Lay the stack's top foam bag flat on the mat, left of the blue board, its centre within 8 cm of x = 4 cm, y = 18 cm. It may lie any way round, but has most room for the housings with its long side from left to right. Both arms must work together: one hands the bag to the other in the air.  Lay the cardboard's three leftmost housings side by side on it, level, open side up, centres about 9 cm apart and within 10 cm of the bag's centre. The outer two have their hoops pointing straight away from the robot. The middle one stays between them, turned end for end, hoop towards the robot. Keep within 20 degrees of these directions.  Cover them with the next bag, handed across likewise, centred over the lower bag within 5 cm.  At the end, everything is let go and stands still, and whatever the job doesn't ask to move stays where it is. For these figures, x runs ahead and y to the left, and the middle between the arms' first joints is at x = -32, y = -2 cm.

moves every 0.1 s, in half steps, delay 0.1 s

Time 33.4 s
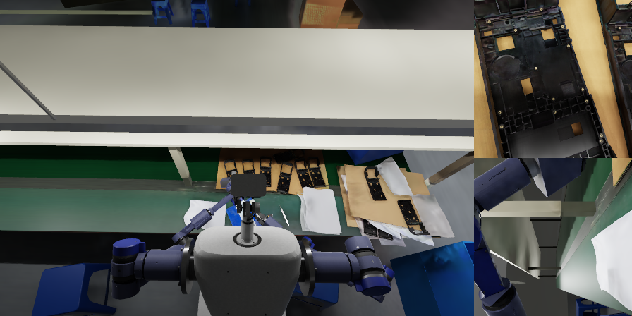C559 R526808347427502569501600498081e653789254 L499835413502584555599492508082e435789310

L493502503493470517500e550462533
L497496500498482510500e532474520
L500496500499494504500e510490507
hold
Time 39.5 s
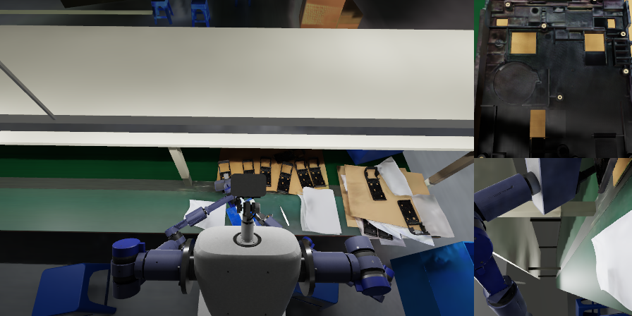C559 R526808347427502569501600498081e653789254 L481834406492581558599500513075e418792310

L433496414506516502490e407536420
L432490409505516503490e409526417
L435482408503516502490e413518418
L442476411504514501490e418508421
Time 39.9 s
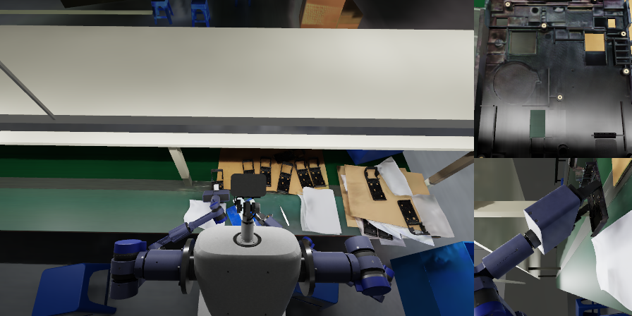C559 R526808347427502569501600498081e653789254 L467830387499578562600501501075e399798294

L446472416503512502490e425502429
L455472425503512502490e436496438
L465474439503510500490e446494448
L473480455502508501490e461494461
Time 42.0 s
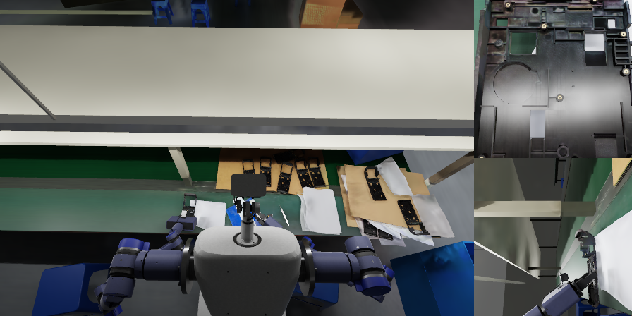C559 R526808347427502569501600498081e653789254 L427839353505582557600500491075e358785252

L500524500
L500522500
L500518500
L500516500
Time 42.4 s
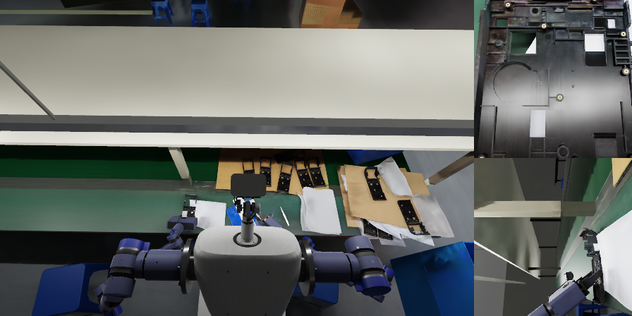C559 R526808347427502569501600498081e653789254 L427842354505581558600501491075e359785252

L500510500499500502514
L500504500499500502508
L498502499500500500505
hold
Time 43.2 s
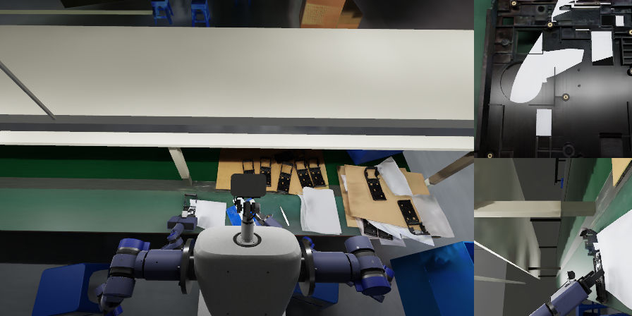C559 R526808347427502569501600498081e653789254 L427843354504581558600501492082e359785252

L501478498
L500478500
L500478500
L500478500
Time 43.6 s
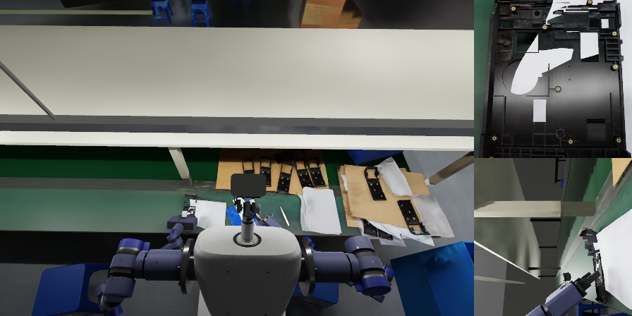C559 R526808347427502569501600498081e653789254 L427839353504582557600501492082e359785252

L500478500
L499478502
L499478502
L500476500
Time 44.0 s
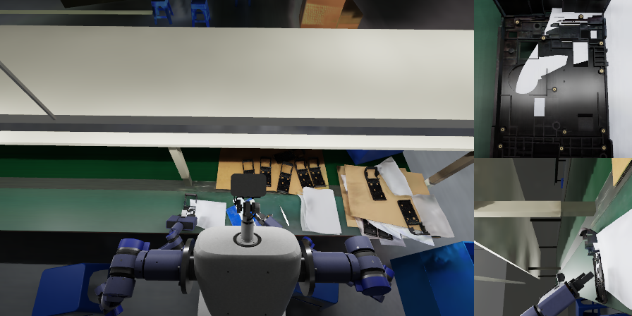C559 R526808347427502569501600498081e653789254 L428834353505582557600500491082e359786253

L500486500
hold
hold
hold
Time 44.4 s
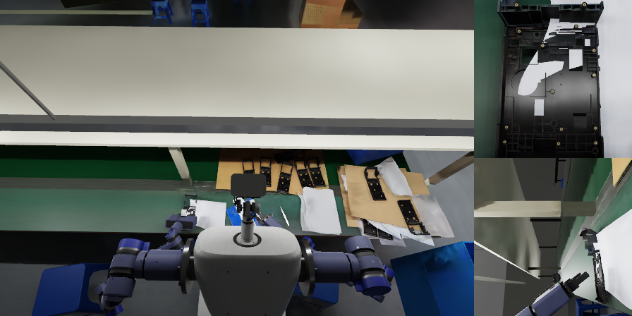C559 R526808347427502569501600498081e654789256 L428832353505582557600500491082e359786253

R498502503502498497500e503500507
R494504513502492490500e513498534
R493508524503484478500e528490568
R498512538506478467500e541480599
R510516548507476459500e547466618
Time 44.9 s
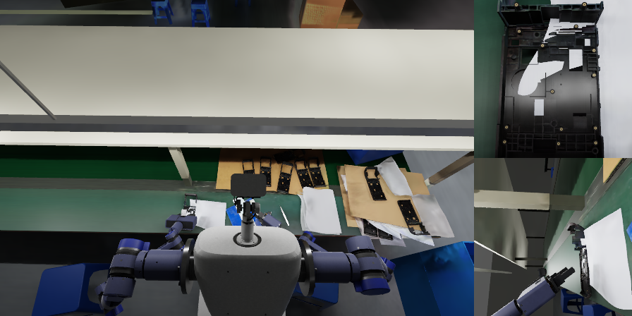C559 R525810351421513560517599501081e659785268 L428832353505582557600500491082e359786253

R529518559508478450500e551450623
R554520567509482445500e555432624
R578516576513486443500e555418614
R594508578510492444500e550410596
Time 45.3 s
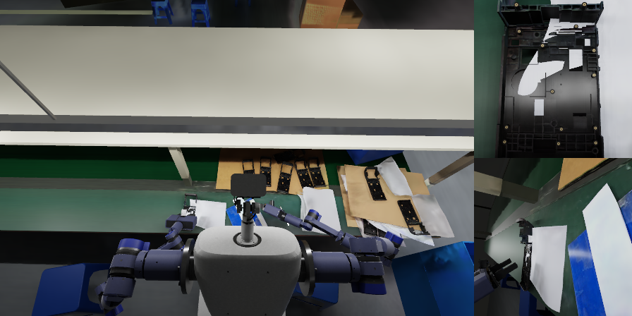C559 R535815365424541551553584511081e669773292 L428832353505582557600500491082e359786253

R604498575509498448500e543412579
R600490567509502455500e536420557
R583486553507504466500e525438537
R549488531504502481500e515464520
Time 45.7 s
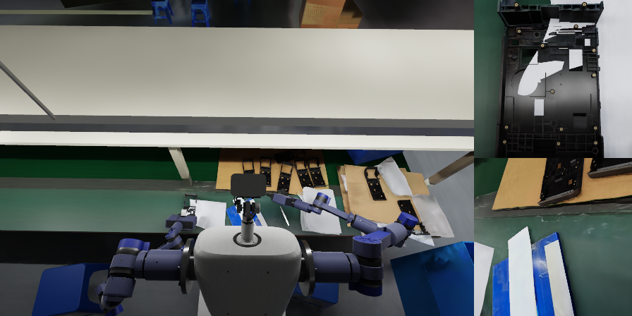C559 R555814379442561554578560515081e677758305 L428832353505582557600500491082e359786253

R518496510500500493500e504486508
R504500501
hold
hold
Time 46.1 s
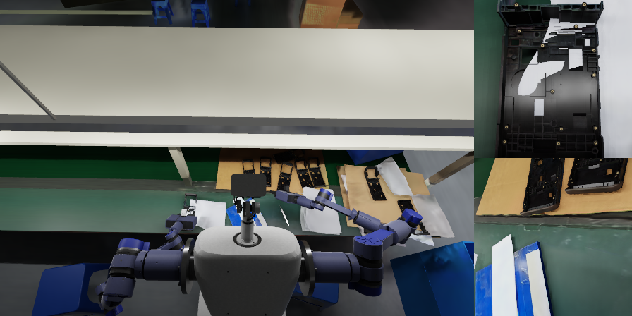C559 R557813380444563554580558515081e678754308 L428832353505582557600500491082e359786253

hold
R502504504500502497500e497500505
R509514518496504488500e487496525
R520524534491504474500e477484554
R534526546488506465500e469470573
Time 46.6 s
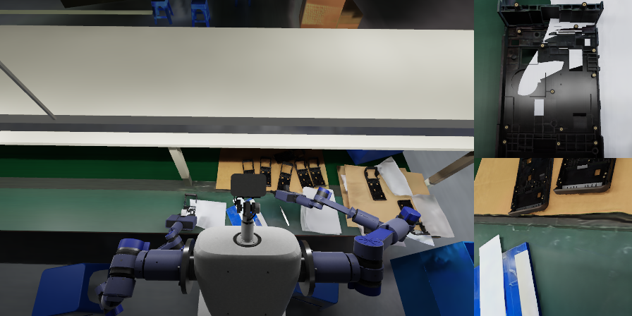C559 R560817383453571553586550511081e675752314 L428832353505582557600500491082e359786253

R547516552490508459500e463456584
R560504557490508454500e459444586
R569488555492510453500e457436582
R568472550496510456500e461436570
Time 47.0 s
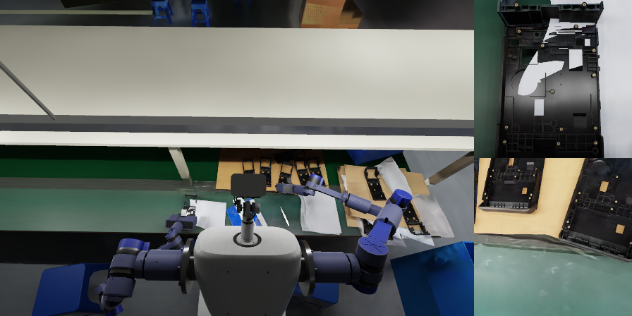C559 R573819395483586548598518501081e668743330 L428832353505582557600500491082e359786253

R557468540498508464500e469444552
R536476525500506478500e481464531
R510488510500502493500e492486511
hold
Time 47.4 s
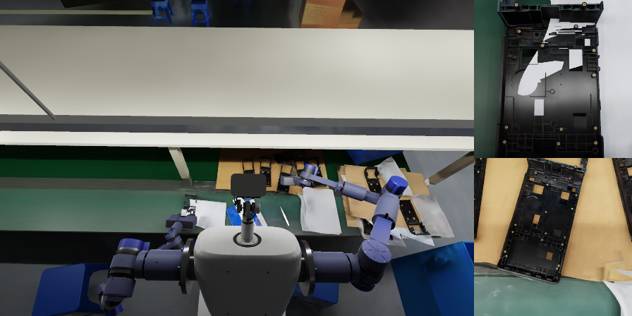C559 R581814400501588548600501497081e663734338 L428832353505582557600500491082e359786254

hold
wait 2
L514500505e508508510
L550500520503502500500e524522543
L592494540507504497500e544536584
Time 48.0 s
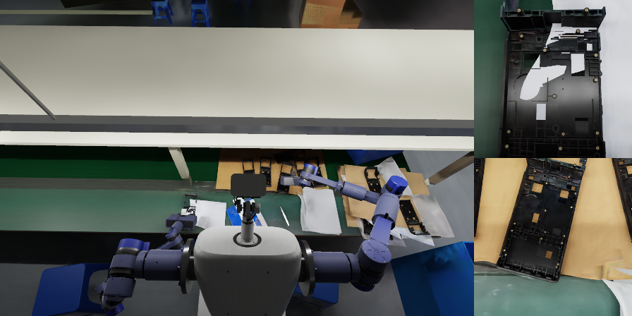C559 R581815400501588547600501497081e663734338 L432833354505582557600501491082e362788260

L625482555510508500500e562540621
L642468565515512503500e575534647
L642452572520512506500e581516661
L627442569523512509500e580498658
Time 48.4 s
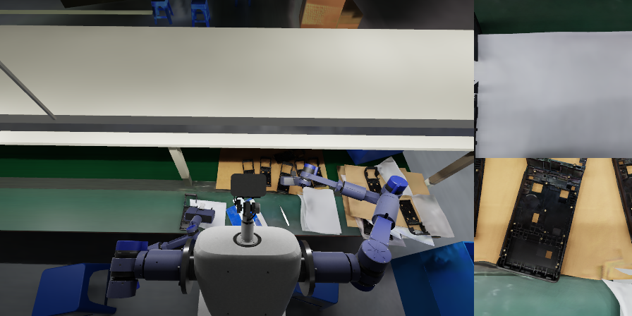C559 R581815400501588547600501497081e663734338 L460827367508576564599504484082e375793286

L607440560525510510500e573482641
L577448546522508510500e560476610
L545464529514506507500e536482567
L515486513508502503500e514492525
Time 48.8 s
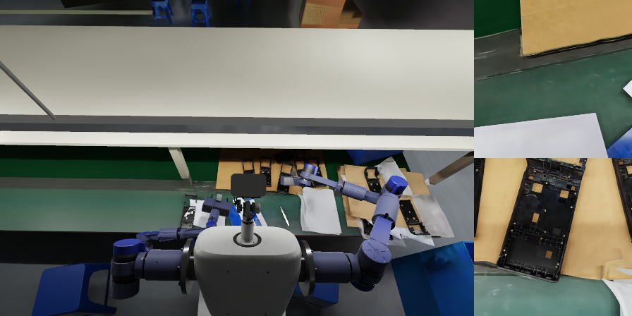C559 R581815400501588547600501497081e663734338 L478817376507566575597514479082e387791308

L502496504
hold
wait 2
L505504503498498499500e508500503
L519512515e525500510
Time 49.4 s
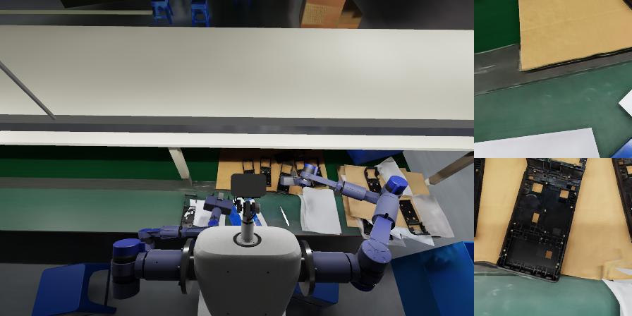C559 R581815400501588547600501497081e663734338 L478817377506565576597514480082e390790312

L537522528496496499500e541500519
L552530541494494498500e562498526
L566534553494492498500e575492533
L573536556492490497500e585488535
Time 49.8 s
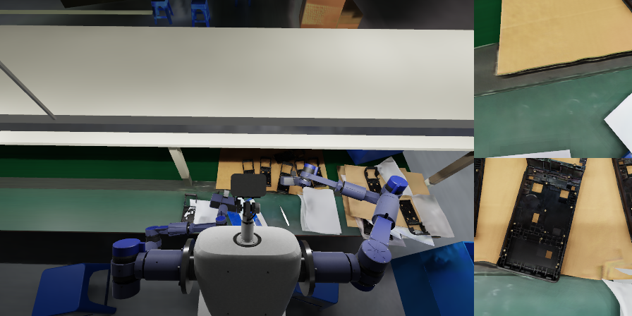C559 R581815400501588547600501497081e663734338 L488824385503568573598513483082e401790316

L581534559491490496500e594482533
L582530557489488495500e599476532
L582526554490486493500e602470529
L579520548490486493500e599464525
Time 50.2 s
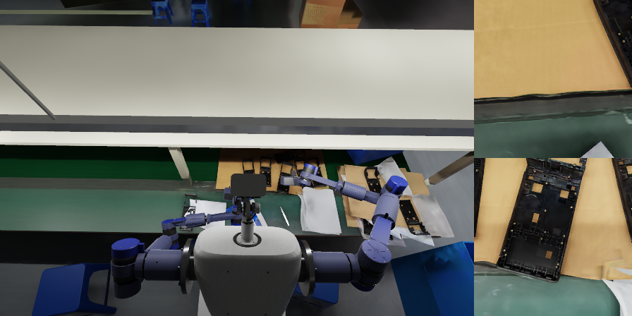C559 R581815400501588547600501497081e663734338 L505832398499574567599508492082e421785322

L573514539490488493500e594462519
L566508531490488493500e586462513
L557506523490488493500e578462508
L546502515492490494500e563468505
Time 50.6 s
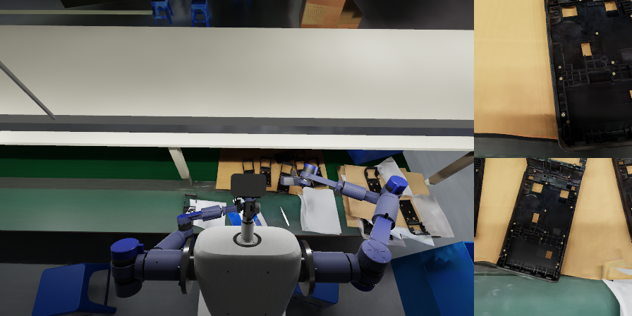C559 R581815400501588547600501497081e663734338 L519835405496579561600503501082e439778326

L533500508495492497500e545474502
L521498505e526484501
L509498501e510494500
hold
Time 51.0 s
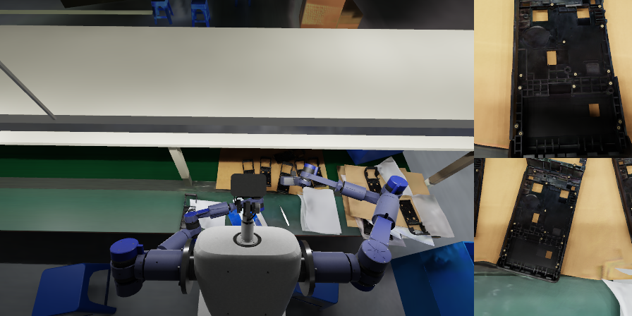C559 R581815400501588547600501497081e663734338 L523835407496580559600502505082e446774326

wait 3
L500504507
L501506513503500500500
L501504513
L499506512
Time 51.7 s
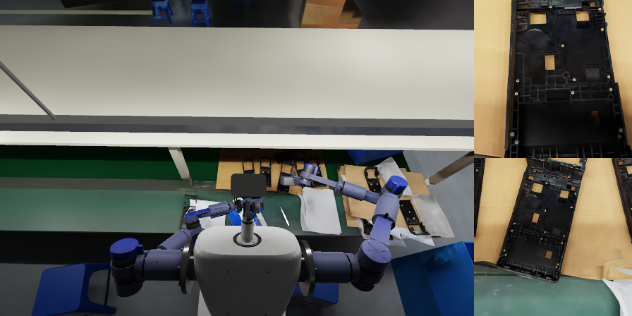C559 R581815400501588547600501497081e663734338 L523836408496580560600501506082e447773326

L499504512503500500500
L500504510
L500504507502502501500
L500504507
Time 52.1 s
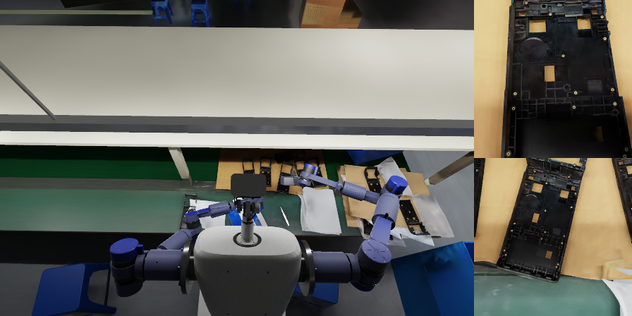C559 R581815400501588547600501497081e663734338 L523837410496579561600501505082e448773327

L500504507503500500500
L500502507e496494509
L500502507e496492512
L499502509502500501500
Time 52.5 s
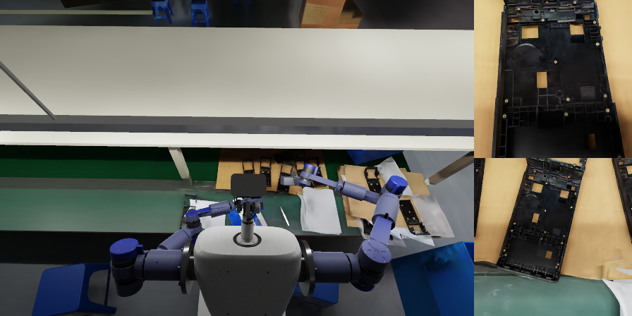C559 R581815400501588547600501497081e663734338 L524837412497578562600501504082e448772327

L500504507
L500504507503500500500
L500502507
L499504504
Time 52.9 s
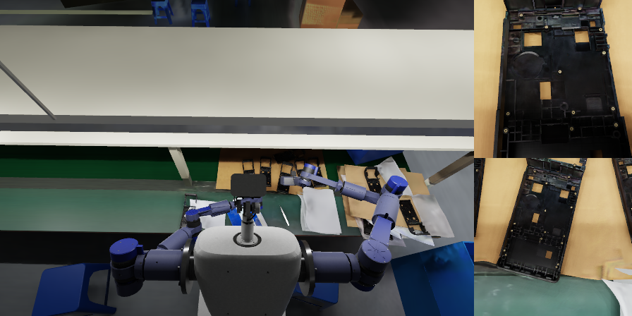C559 R581815400501588547600501497081e663734338 L523838414496577563600501505082e448771328

L501504506502502501500
L500502507
hold
hold
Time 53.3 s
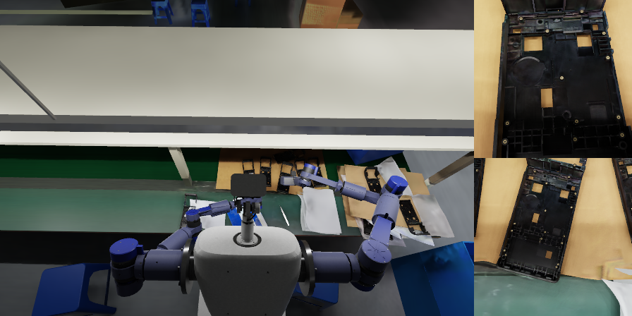C559 R581815400501588547600501497081e663734338 L523839415496577564600501504082e448771328

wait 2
L502504504
L504506505
L505506506
L504508508
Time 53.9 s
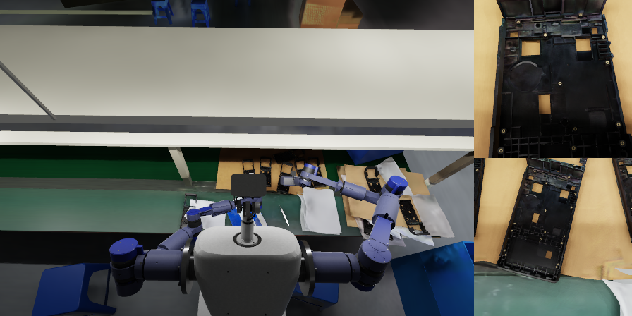C559 R581815400501588547600501497081e663734338 L523840416496577564600501504082e450770328

L501512508
L500516510
L500518510
L499520512
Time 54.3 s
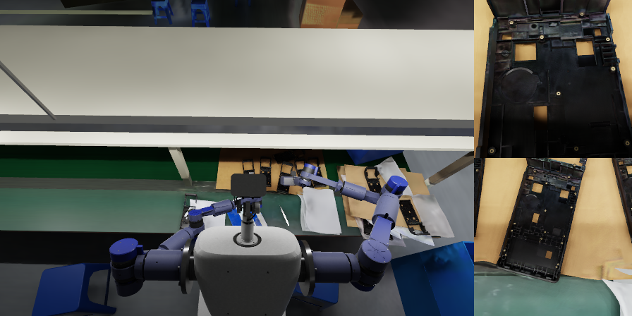C559 R581815400501588547600501497081e663734338 L524843418496577564600501504082e452769327

L501510506500500500460
L502502501500500500460e495496507
L500500500500500500460e494498508
L500498500500502500460
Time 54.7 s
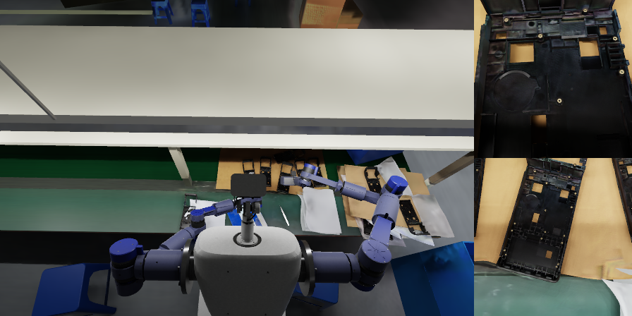C559 R581815400501588547600501497081e663734338 L524845419497577564600501505075e454768327

L500500500500500500460
L500490500
L498480499
L500476500
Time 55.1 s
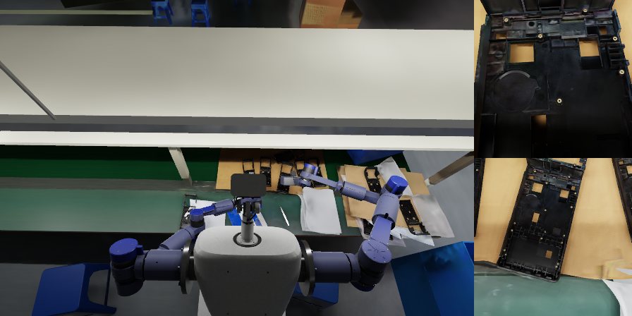C559 R581815400501588547600501497081e663734338 L525842418497577564600501504075e453768328

L499474502
L499474502
L499474502
L500474500
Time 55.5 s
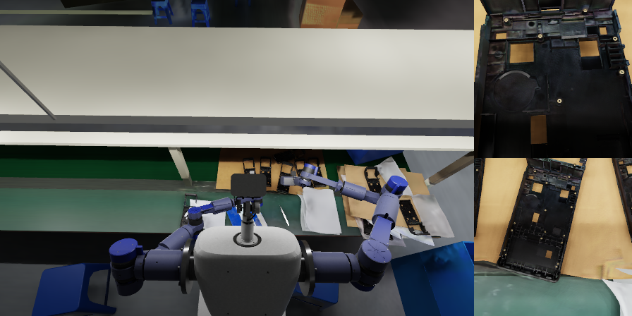C559 R581815400501588547600501497081e663734338 L524837418497577564600501504075e450767330

L500474500
L500474500e485490519
L500474500e486490520
L499484502
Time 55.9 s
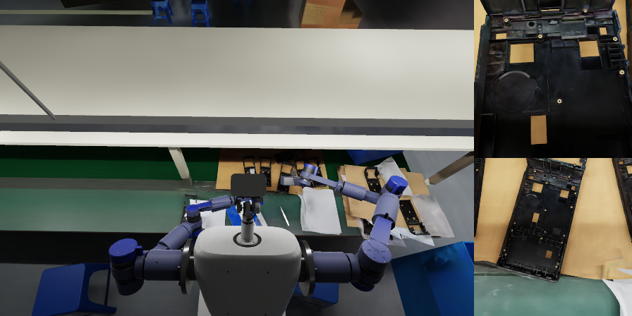C559 R581815400501588547600501497081e663734338 L524831419497577564600501504075e449766333

hold
hold
hold
L500502497500502500490e493504500
L496508492495506497490e477512501
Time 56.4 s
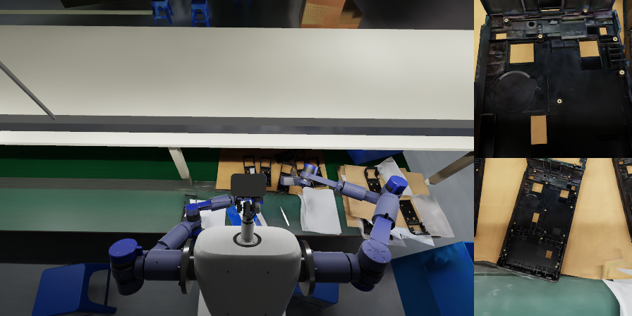C559 R581815400501588547600501497081e663734338 L524831419497577564600501504075e446767334

L492512487490512493490e457524502
L484508484490516490490e440532502
L475500483489518488490e423538498
L462486488490520486490e411540494
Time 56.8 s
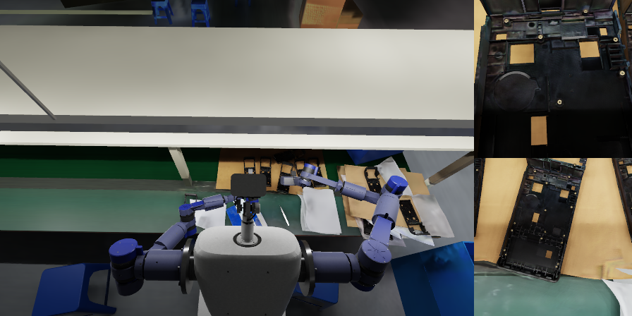C559 R581815400501588547600501497081e663734338 L521831416510581558599494491075e435772334

L450468495495520482490e401542488
L434450503501518481490e396540481
L423434510507518483490e396536474
L413422513513516485490e398530471
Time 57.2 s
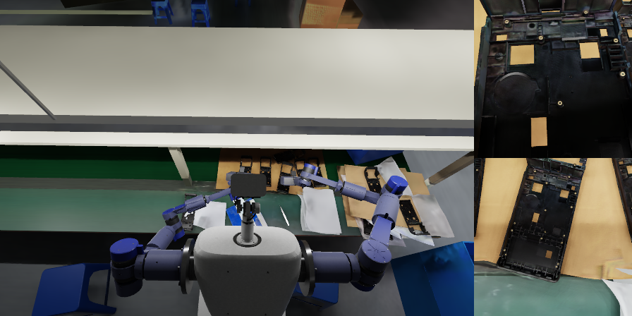C559 R581815400501588547600501497081e663734338 L509820416529578556595482475075e414780330

L409416512516512487490e405524468
L410416510518510491490e417518469
L421426508518508495490e432512472
L439442504514506498490e450508477
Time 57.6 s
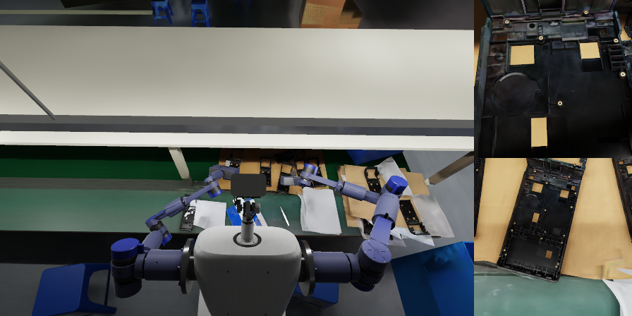C559 R581815400501588547600501497081e663734338 L491801418540567562591480464075e397784325

L463468501508502499490e471504485
L486490500e489502495
hold
hold
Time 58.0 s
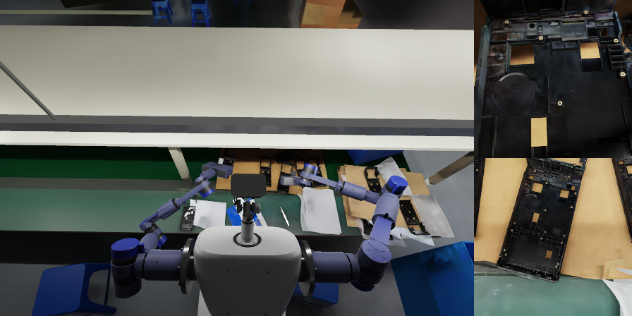C559 R581815400501588547600501497081e663734338 L486797418541565564591480463075e392785322

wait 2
L500502500e499498502
L501506498498504503490e500498503
L502514497497508508490e504498505
L502520497498512510490e503496507
L502526494496516512490e504496508
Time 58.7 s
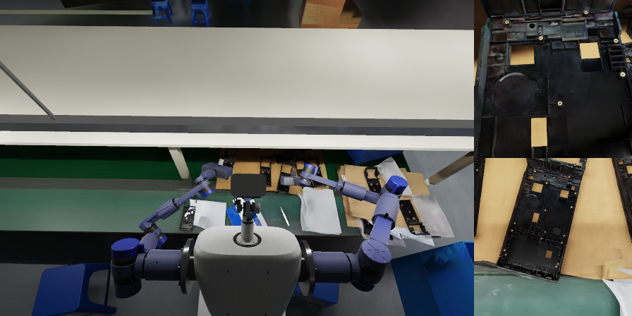C559 R581815400501588547600501497081e663734338 L486801417541568561589484458075e392785323

L503530492494518515490e505494511
L505536489493522517490e507492515
L506536487493524517490e506492512
L506538485493528517490e507492515
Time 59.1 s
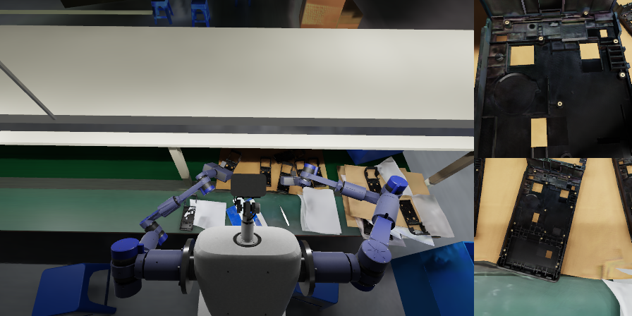C559 R581815400501588547600501497081e663734338 L487809414541576550582493444075e393784325

L506538480493532517490e507490515
L508538479493534517490e509490516
L506536477491536516490e510488517
L507534473491538513490e509488518
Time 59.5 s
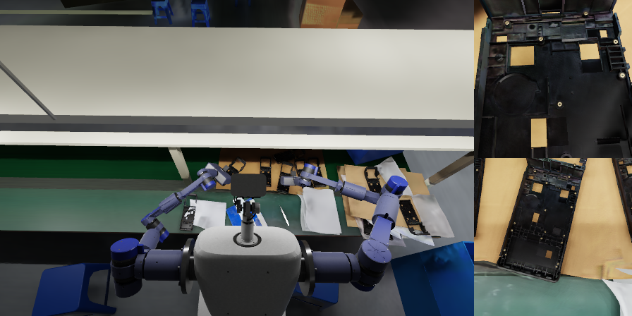C559 R581815400501588547600501497081e663734338 L488817409541584535564500424075e395782328

L508530471492540511490e510488517
L509526470492542509490e512486518
L510522468491542506490e511486520
L510518468492542504490e511486520
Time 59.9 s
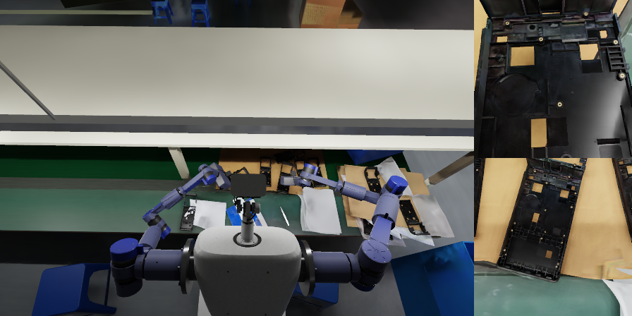C559 R581815400501588547600501497081e663734338 L490824402543589515536498407075e397779332

L510512468494542501490e510486517
L511506466494542498490e510486517
L511502466493542495490e510486517
L512498469495538494490e510486517
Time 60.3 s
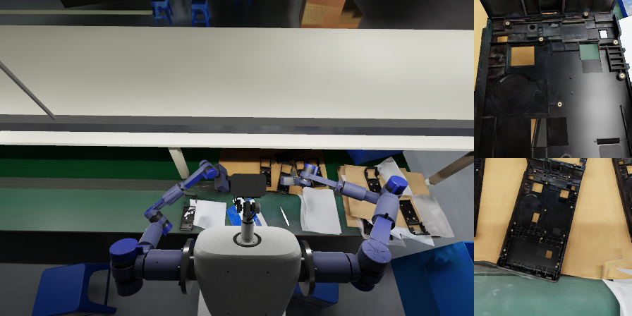C559 R581815400501588547600501497081e663734338 L492826394546589496503494400075e399776335

L511496474496536492490e510488514
L510494475497534491490e508488513
L510492475497530491490e506488512
L509490480497526491490e506490512
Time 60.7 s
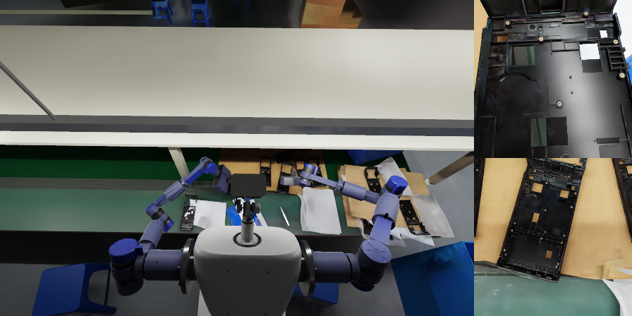C559 R581815400501588547600501497081e663734338 L494824388548585481476492403075e401774338

L507490483499522492490e506492509
L506490485499520492490e503494507
L505492489499516492490e504494505
L505494493499510494490e500496503
